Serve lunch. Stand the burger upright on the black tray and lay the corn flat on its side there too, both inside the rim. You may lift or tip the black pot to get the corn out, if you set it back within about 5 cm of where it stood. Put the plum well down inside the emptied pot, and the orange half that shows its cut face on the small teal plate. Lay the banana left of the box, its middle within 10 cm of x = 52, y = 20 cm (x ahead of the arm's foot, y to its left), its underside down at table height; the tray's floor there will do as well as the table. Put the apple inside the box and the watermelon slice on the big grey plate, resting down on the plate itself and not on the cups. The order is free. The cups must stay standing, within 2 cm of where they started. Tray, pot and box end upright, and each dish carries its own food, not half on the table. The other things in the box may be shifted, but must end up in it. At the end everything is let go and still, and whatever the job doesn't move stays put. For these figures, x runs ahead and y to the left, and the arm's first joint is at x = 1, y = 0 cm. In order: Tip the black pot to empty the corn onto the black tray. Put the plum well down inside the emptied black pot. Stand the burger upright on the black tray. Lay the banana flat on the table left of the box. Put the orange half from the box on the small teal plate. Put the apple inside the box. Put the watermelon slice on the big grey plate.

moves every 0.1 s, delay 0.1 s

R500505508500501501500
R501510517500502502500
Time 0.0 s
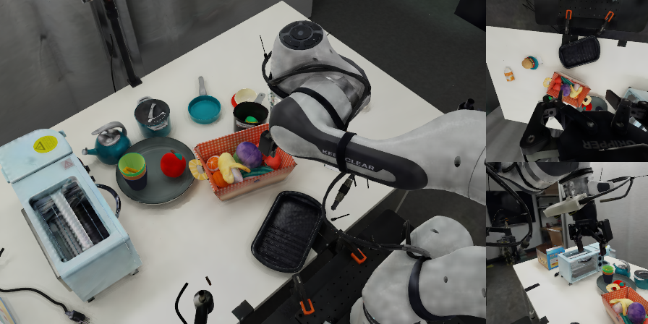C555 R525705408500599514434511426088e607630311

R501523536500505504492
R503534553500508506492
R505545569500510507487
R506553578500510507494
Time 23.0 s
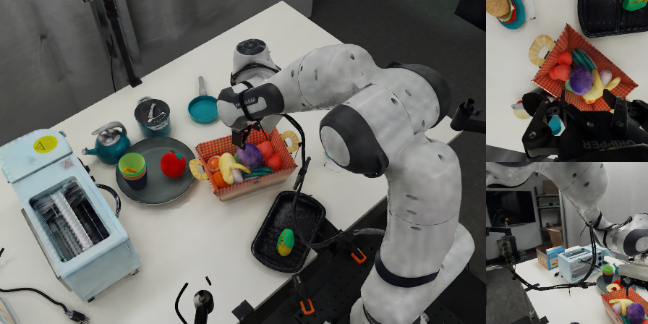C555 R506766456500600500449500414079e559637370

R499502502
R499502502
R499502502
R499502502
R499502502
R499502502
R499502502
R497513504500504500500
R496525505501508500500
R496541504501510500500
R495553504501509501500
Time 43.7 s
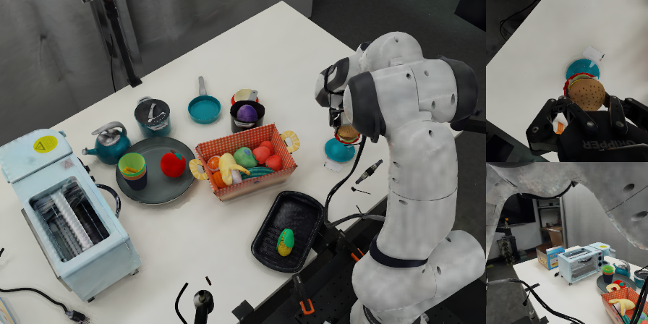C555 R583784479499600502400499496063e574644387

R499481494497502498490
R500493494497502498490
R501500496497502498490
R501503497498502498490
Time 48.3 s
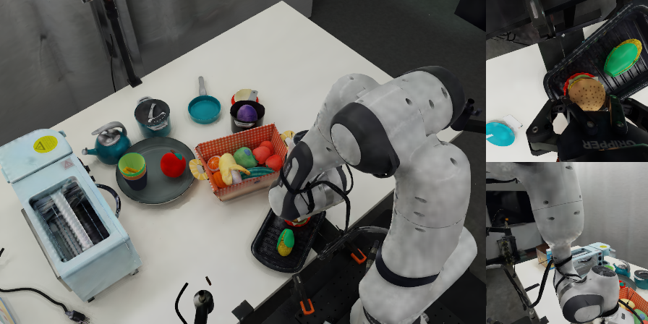C555 R541799413501600498410500456066e563635368

R503496501502500501519
R503496501502500501510
R503496501
R503496500
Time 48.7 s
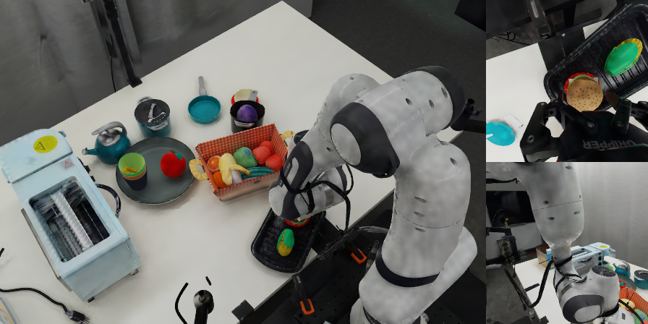C555 R541799414501600499410501456088e563635368

R502497498
R502497497
R501497497
R501497498
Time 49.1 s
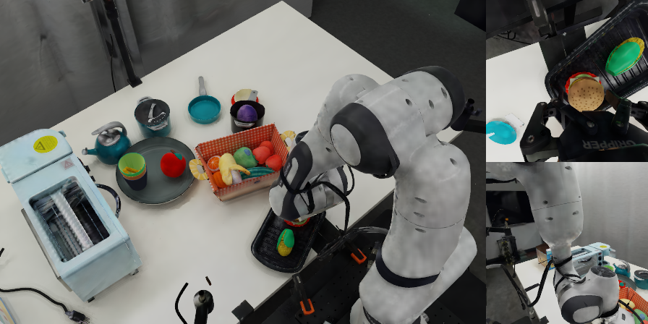C555 R541799414501600500410501456088e563635368

R500498499
hold
hold
hold
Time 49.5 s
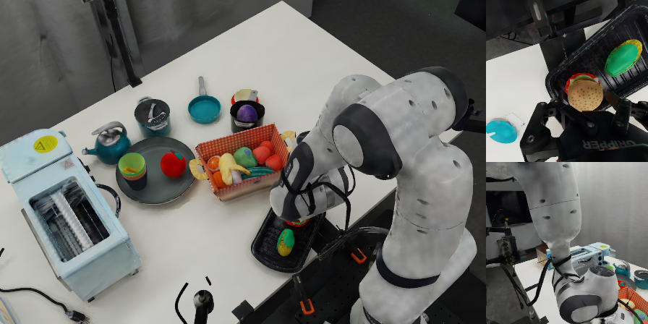C555 R542798414500600500410500456088e563634367

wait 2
R500491500
R500481500
R499461500
R498443499499501500500
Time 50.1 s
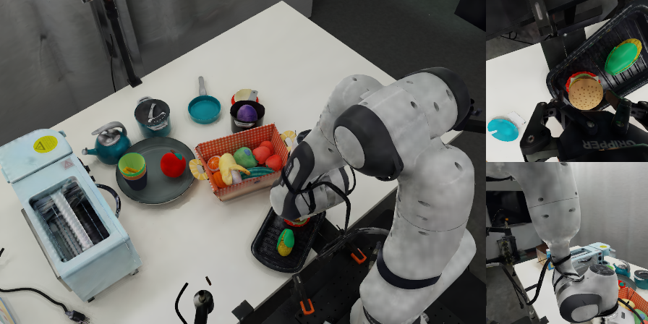C555 R542796414500600501410501456088e565633365

R487430506499505500500
R477422512500508501500
R459434526500510500500
R445450540500511499500
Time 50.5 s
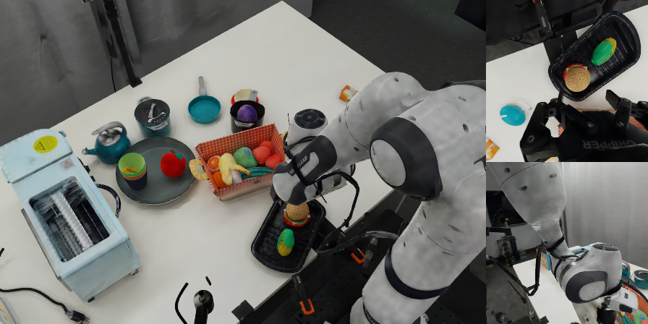C555 R537779417499600500409499459088e574627353

R434473551500511498476
R427493557499510496476
R423509560498510496478
R421519562498511495488
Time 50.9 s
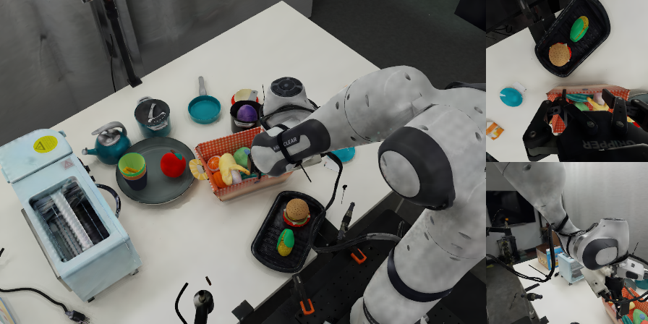C555 R519765428496600502406497467072e574627351

R427523560497510495500
R432523556497510496500
R447521545497508496500
R459519536498507497500
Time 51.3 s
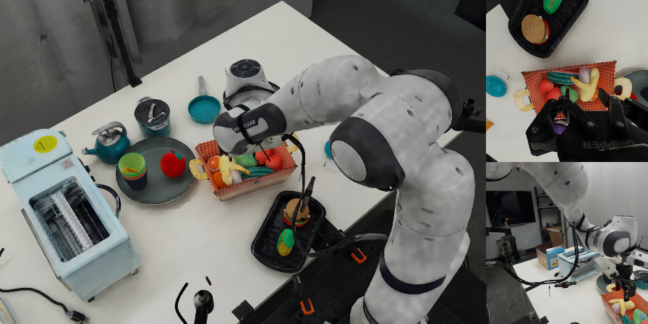C555 R499766442497600502404498474064e560634363

R475516524498505497500
R486514514498504497500
R493512508498503497500
R496510504498503497500
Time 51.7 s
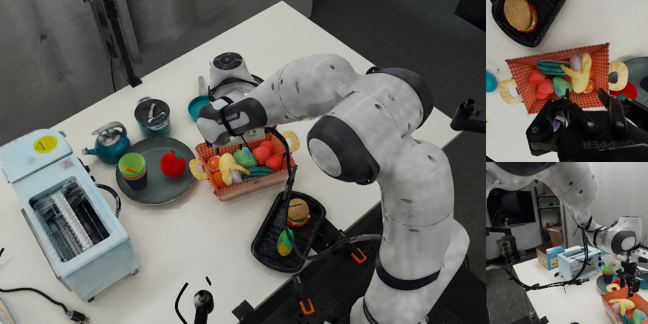C555 R491768449498600502403498476064e553639368

R498510503498503498500
R498510503498503498500
R498510503499502498500
R498508503
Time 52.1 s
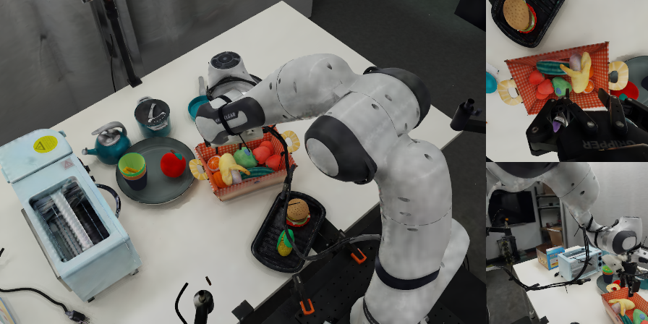C555 R491769449499600500402499478064e552640369

R499505502
R501501502
R502498501
R503497501
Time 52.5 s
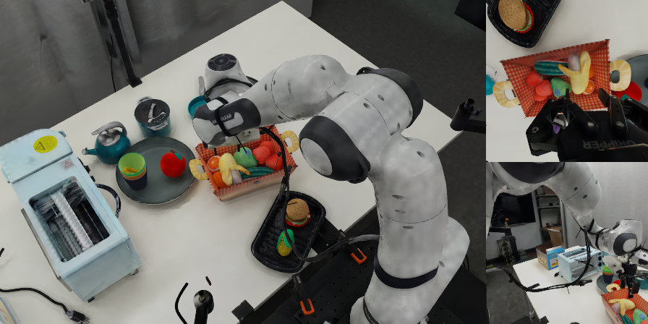C555 R490772450500600500402500479064e550641371

R503497500
R503498499
R502498499
R502498498
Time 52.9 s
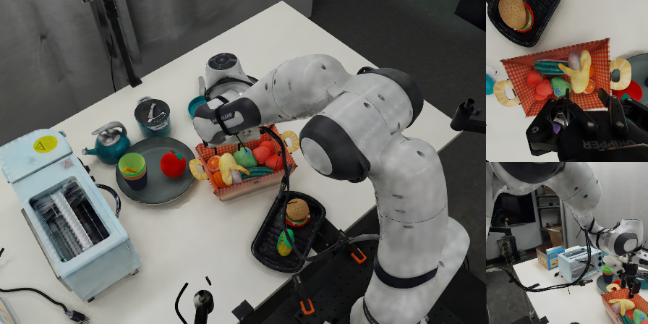C555 R490771450500600500402500479064e551641371

R502498498
R502498498
R502498498
R502498498
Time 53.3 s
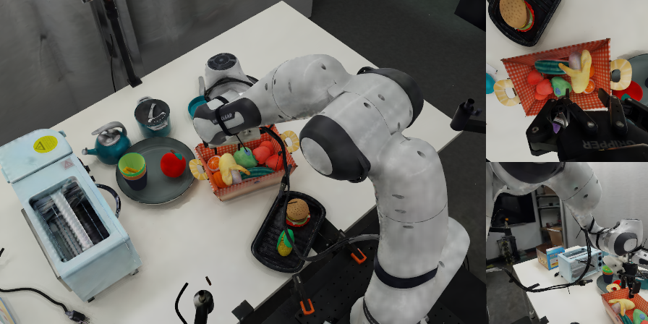C555 R490771450500600500402500478064e551641371

R502499498
R502499498
R502500498
R501500498
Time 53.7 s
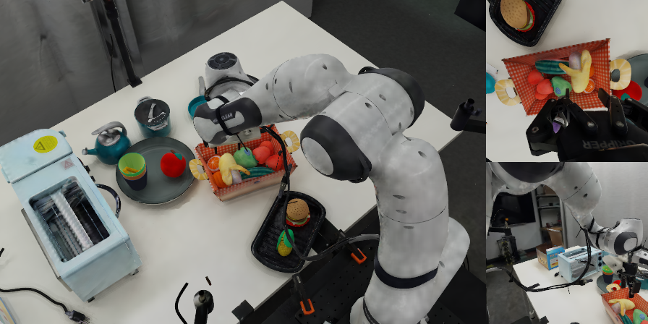C555 R490771450500600500402500478064e551641370

hold
hold
hold
hold
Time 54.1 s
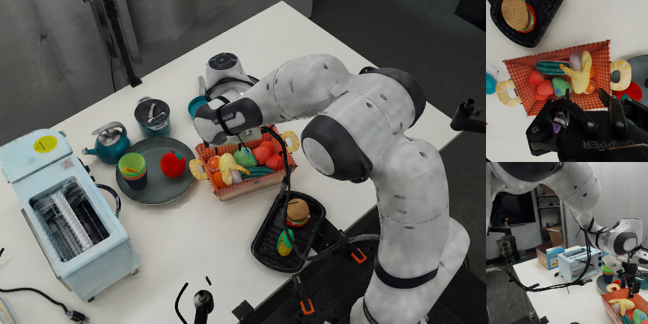C555 R491771450500600500402500479064e551641370

hold
R498513502
R496525504500499500500
R496541504
R496555505
R496556506
R496551507
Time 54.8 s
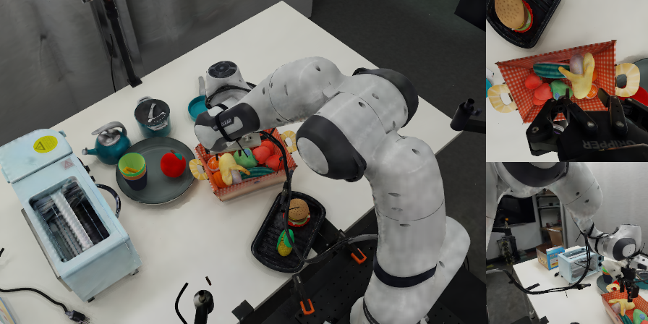C555 R491779449501600500402501478064e549643373

R495541508
R493533508
R494520506
R496510504
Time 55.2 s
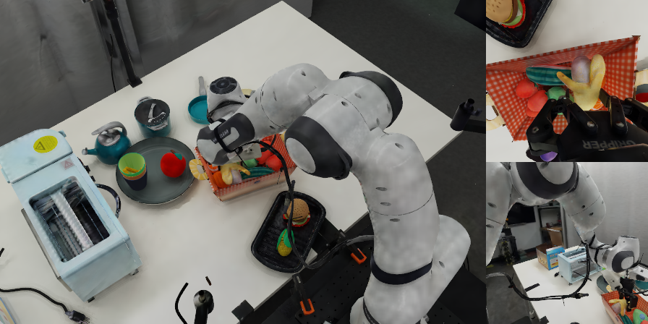C555 R492790448502600500403502478064e545648376

R496505505500499502460
R496504505500499502460
R496504505500499502460
R496504505500499502460
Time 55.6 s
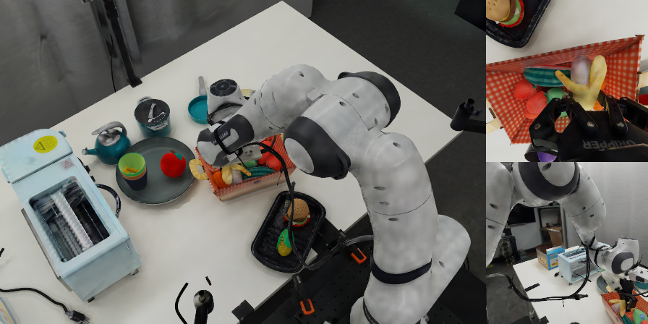C555 R492791448502600500403502478048e545649377

R496504505500499502460
R496504505500499502460
R496504504500499502460
R497504503
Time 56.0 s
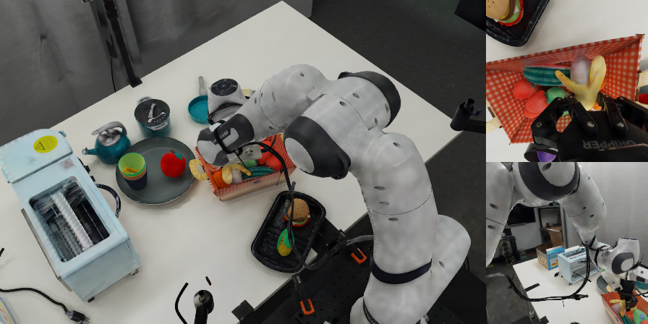C555 R492790448501600500403501477044e545649377

R497504502
R497503502
R498502502
R498493501
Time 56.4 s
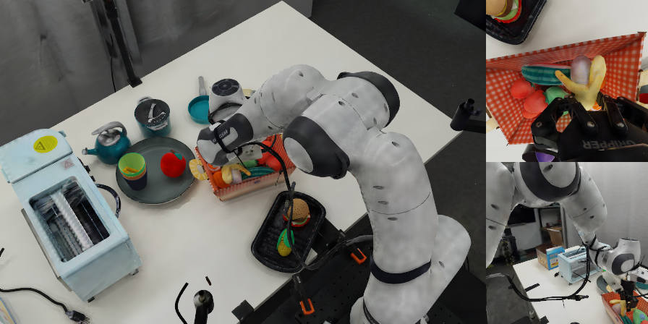C555 R491791449500600500403500477044e545649377

R499485501
R499466500
R501448498
R503435496
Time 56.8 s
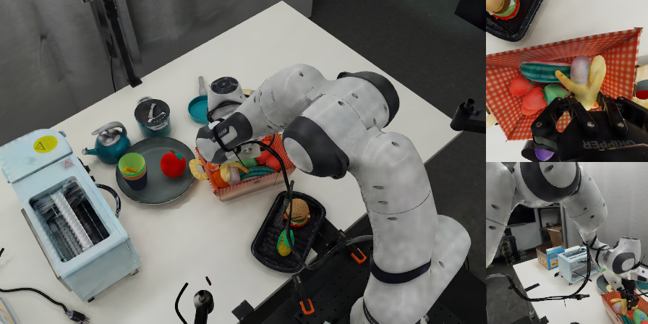C555 R490789450499600501403499476044e545649377

R506428494
R509437492
R512450492
R513469491500501497490
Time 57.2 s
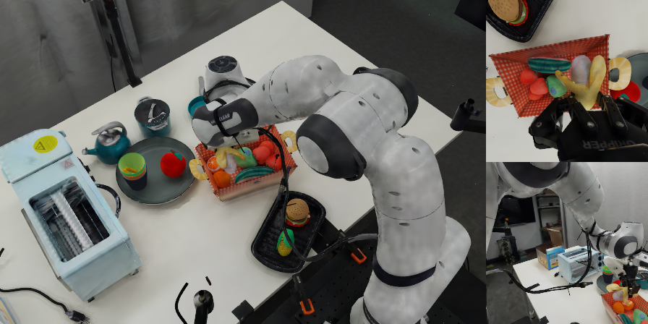C555 R487772451497600500403497477044e550643372

R514484492500500496490
R514492492500500496490
R514495491500500495490
R514495492500500496490
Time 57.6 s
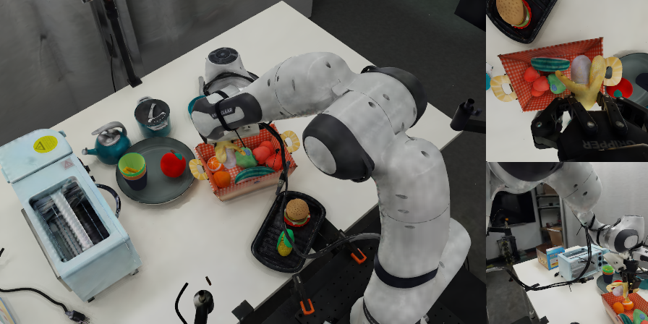C555 R487768451496600500403497477044e552640370

R513495492500500496490
R511494493500501497490
R508493493
R504494495
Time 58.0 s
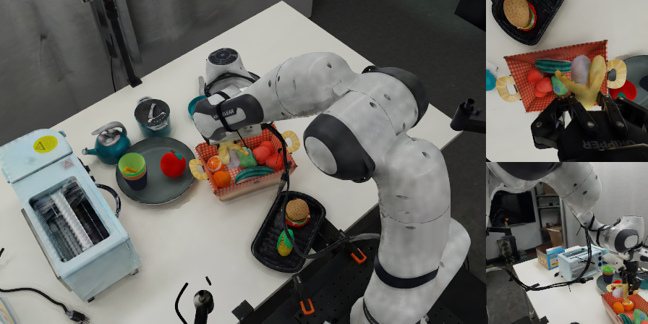C555 R490768450499600500403499476044e552640370

R502496497
hold
hold
R499502502
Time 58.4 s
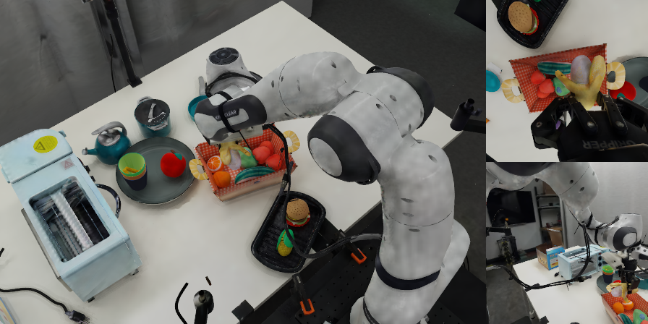C555 R491766449500600500403500477044e553638368

R499502502
R498502502
R498502502
R498502502
R498502502
R498502502
R498502502
R495496496
R491490491
R479487472
R468483454
R459484435
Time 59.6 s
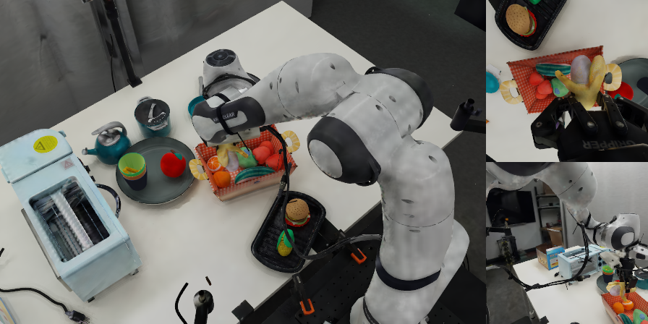C555 R488765446500600500403500477044e553638367

R457486423
R459493419
R463499421
R468512430
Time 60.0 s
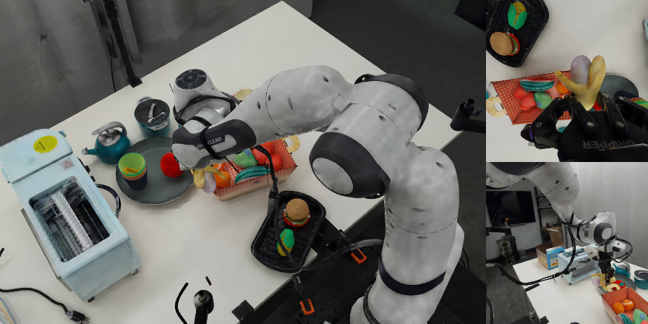C555 R472763425500600500403500477044e551636360

R471524439
R476541457
R479555472
R486557488
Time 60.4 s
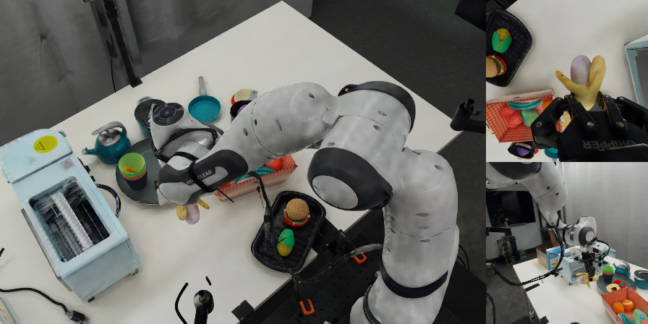C555 R463770406500600499403500477044e547637357

R491553497
R494541502
R494530504
R493523505
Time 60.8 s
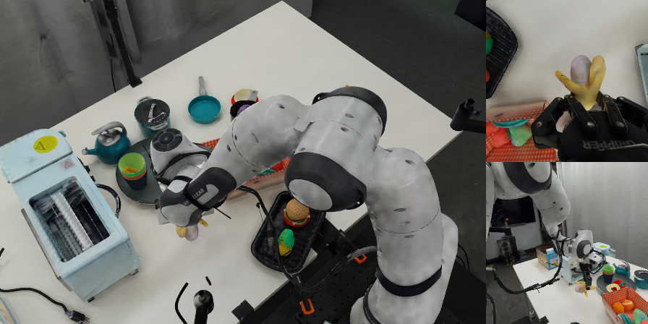C555 R462785402501600499403501477044e540643360

R493520505
R493519504
R494519504
R497511503
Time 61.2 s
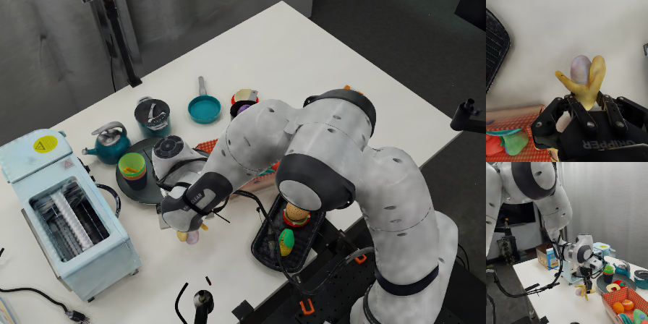C555 R462791403501600499403501477044e536646361

R499503501
R499499501501500501531
R499497501501500501531
R499497501501500501531
